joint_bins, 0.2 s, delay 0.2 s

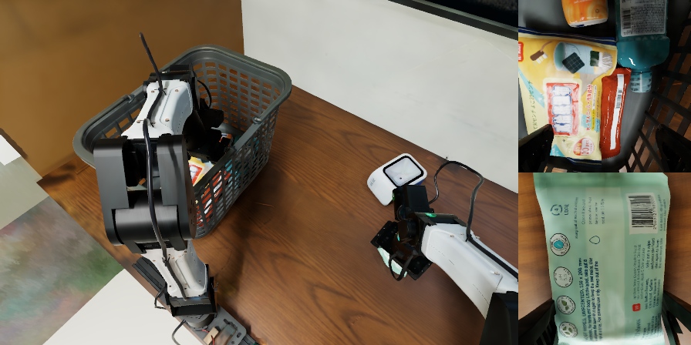R joints 35 124 86 -38 11 43, 389 -18 15, 30 -4 -95, -15 -99 0, 74. L joints 43 92 75 -64 7 22, 243 456 151, 19 2 -98, 36 -93 5, 82. Camera -38 61 727, 46 37 -80, 63 -78 0

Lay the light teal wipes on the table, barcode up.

128 128 129 127 128 128 164 128 127 128 129 128 128 214
